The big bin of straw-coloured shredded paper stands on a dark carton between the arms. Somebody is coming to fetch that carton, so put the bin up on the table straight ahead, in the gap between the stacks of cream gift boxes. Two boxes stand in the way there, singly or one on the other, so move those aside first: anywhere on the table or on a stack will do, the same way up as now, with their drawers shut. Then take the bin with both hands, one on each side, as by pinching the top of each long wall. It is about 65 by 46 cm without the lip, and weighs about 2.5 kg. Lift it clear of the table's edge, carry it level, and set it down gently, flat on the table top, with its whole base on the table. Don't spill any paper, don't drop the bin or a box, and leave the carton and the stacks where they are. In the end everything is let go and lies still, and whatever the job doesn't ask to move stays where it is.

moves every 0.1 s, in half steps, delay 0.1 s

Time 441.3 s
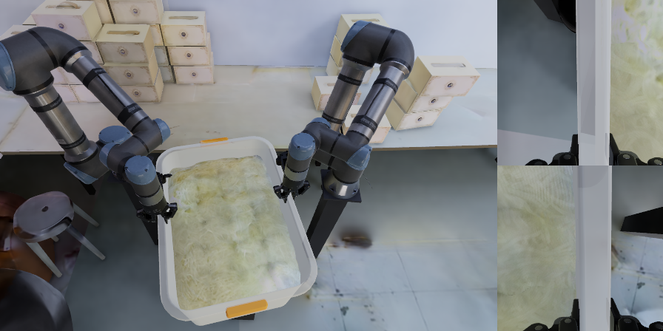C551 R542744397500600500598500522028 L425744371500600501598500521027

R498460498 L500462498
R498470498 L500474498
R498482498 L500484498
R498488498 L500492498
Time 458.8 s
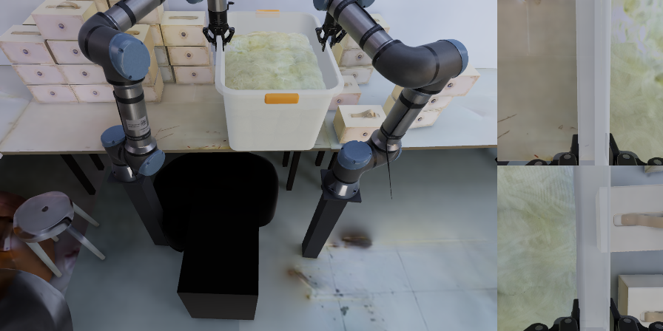C551 R589677554499600500600501504027 L470677549501600500600499504027

R503502548 L497502549
R503502550 L497502551
R503502550 L497502549
R503502548 L496502547
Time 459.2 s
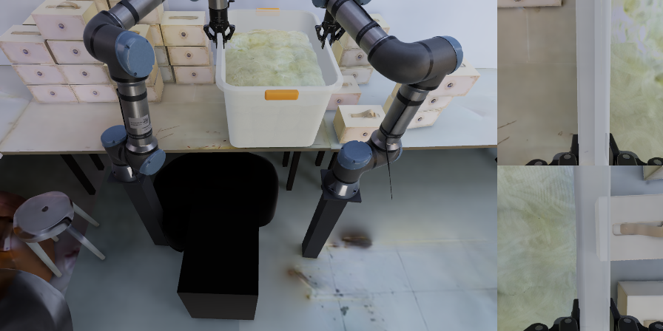C551 R589677560499600500600501504027 L470677555501600500600499504027

R502504544 L496504545
R502506540 L496506541
R503506534 L495506537
R502508530 L497508533
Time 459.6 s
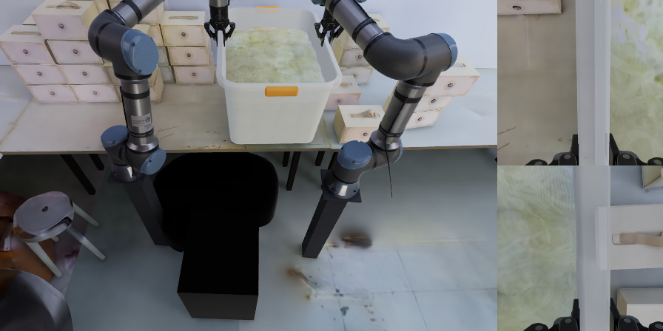C551 R589677565499600500600501504027 L470677560500600500600500504027

R502510528 L496510529
R502510526 L496510527
R501512524 L495512525
R503512520 L495514521
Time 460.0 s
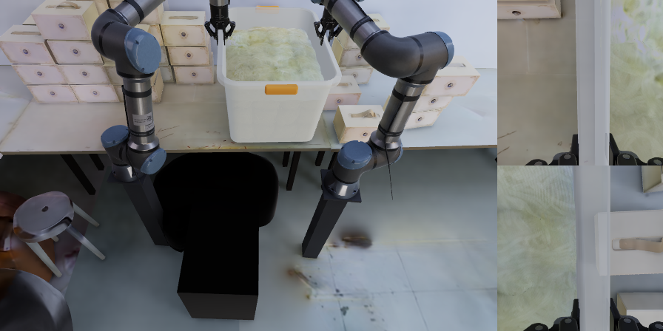C551 R589677568499600500600501504027 L470677563500600500600500504027

R502514516 L497514519
R502514512 L496516515
R501514510 L496516513
R501514510 L495514511
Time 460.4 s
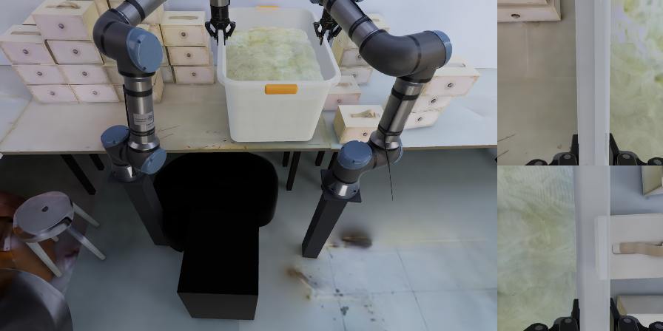C551 R589679571499600500600501504027 L470679565500600500600500504027

R501514508 L495516509
R503514506 L495514509
R503514504 L495514507
R502514502 L495514505
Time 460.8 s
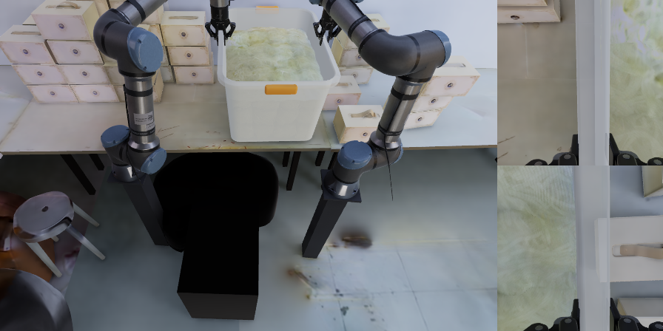C551 R589680572499600501600501504027 L470680566501600500600499504027

R502514502 L495514505
R502514500 L494514503
R502514500 L494514503
R502514500 L494512503
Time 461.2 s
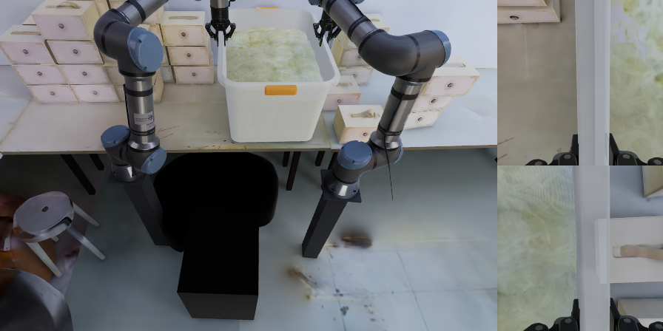C551 R589681572499600501600501504027 L470681567501600500600499504027

R502514500 L494512503
R502514500 L494512503
R502514500 L494512503
R502512500 L496512503
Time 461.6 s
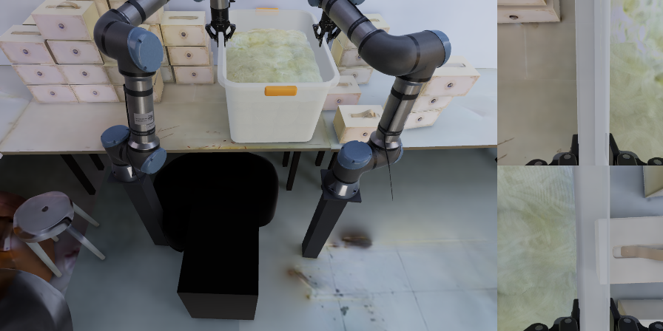C551 R589682572499600501600501504027 L470682567500600500600500504027

R502512500 L496512503
R502512500 L496510503
R502510498 L496510501
R502508498 L496508501
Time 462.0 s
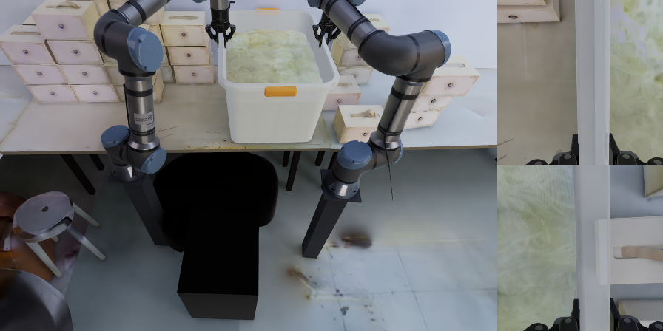C551 R589683572499600501600501504027 L470683567500600500600500504027

R502506498 L494506501
R502506498 L494506501
R502506498 L494506501
R502506498 L494506501
R502506498 L494506501
R502504498 L494506501
R502504498 L494506501
R502504498 L494506501
R502504498 L494506501
R502504498 L494506501
R502504498 L494506501
L494506501
L494506501
L494506501
R502502498498498498540 L494504501500498502540
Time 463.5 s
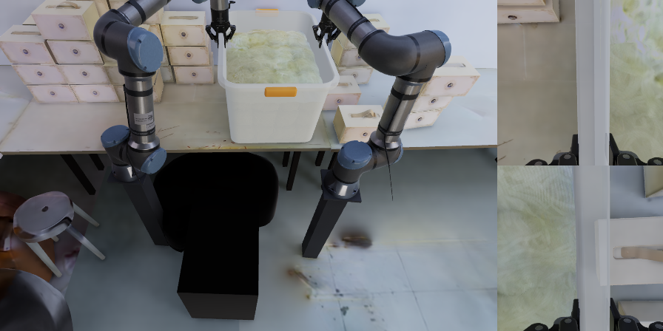C551 R589683573499600501600501504027 L470683567501600500600499504027

R502502498498498498540 L494504501500498502540
R502502498498498498540 L494504501500498502540
R502502498498498498540 L494504501500498502540
R500490498498500498540 L496492501498500500540
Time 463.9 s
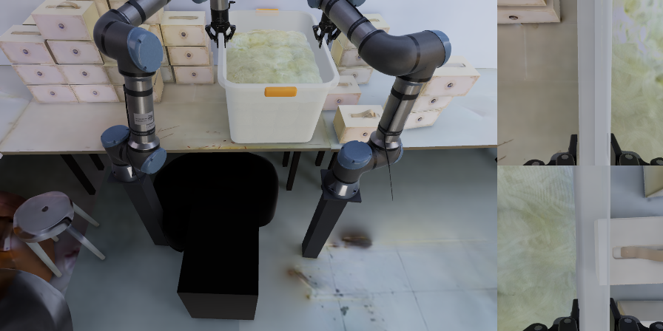C551 R589683572500600500600500504036 L470683567500600501600500504039

R498476500498500500540 L496480501498500500539
R498464500500500500527 L498466500498500500524
R498458500500500500520 L498458500500500500520
R498454500500500500520 L500456500500500500518
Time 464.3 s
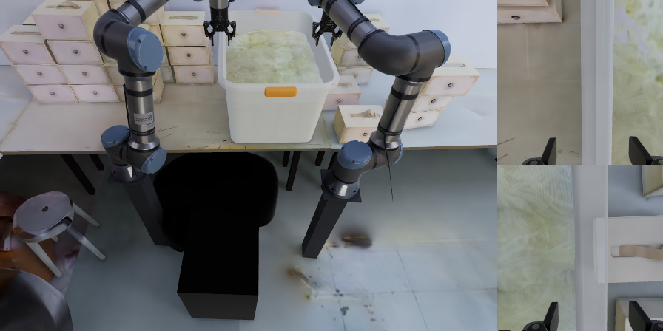C551 R590682572500600500600500504068 L469682567500600500600500504069

R498452500500500500512 L500456502500500500507
R496452501 L500454502
R496452501 L500454502
R496450501 L500452502
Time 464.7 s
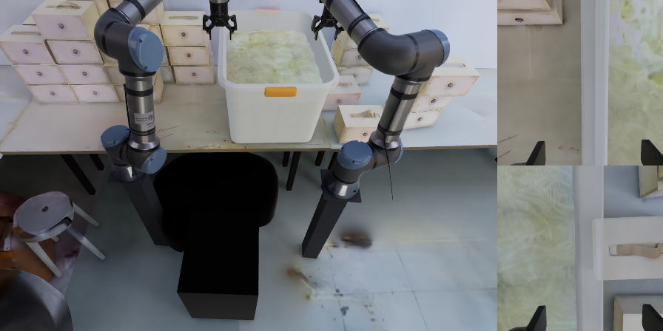C551 R590676572500600500600500504087 L469676567500600501600500504087

R498450500 L500452502
R498450500 L500452502
R498452500 L500454500
R498464500 L500466500
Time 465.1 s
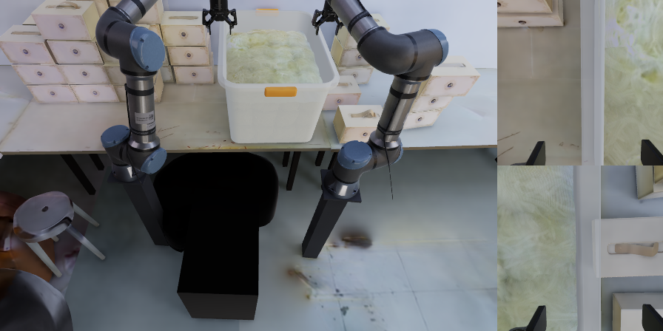C551 R590670572500600500600500504087 L469669567500600501600500504087

R498476500 L500478500
R498486500 L500490502
R498494500
hold
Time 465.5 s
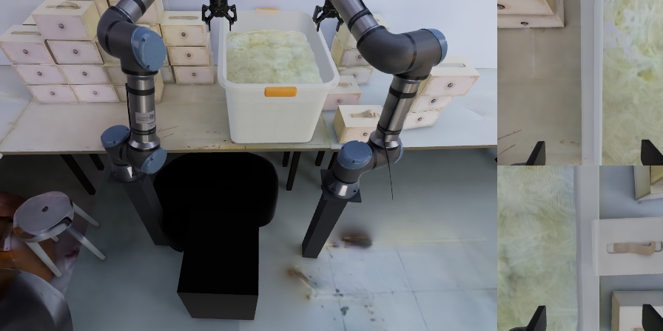C551 R590666572500600500600500504087 L469666567500600501600500504087

hold
hold
hold
hold
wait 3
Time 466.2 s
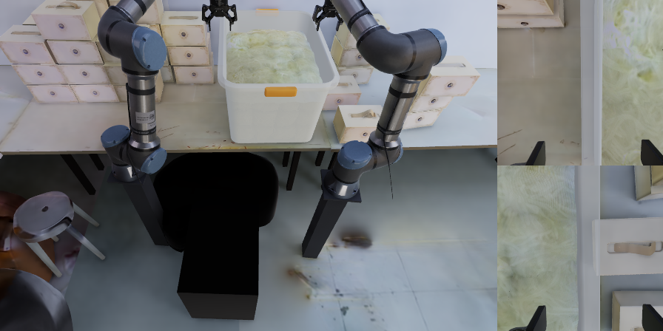C551 R589666572500600500600500504087 L469666567500600500600500504087

hold
hold
hold
hold
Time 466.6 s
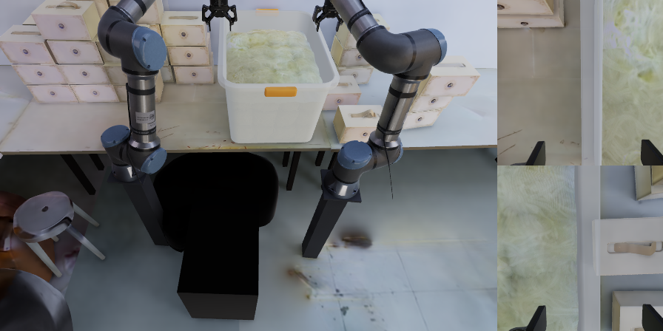C551 R589666572500600500600500504087 L469666567500600500600500504087

hold
hold
hold
hold
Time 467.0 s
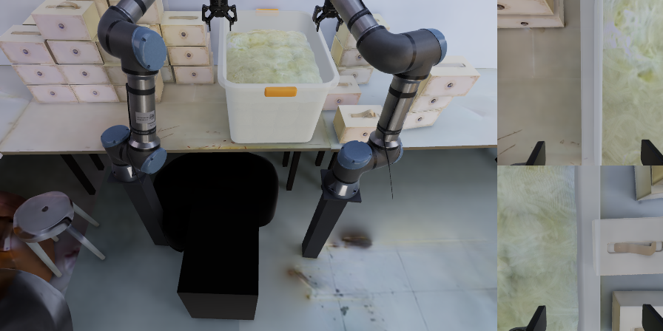C551 R589666572500600500600500504087 L469666567500600500600500504087

done
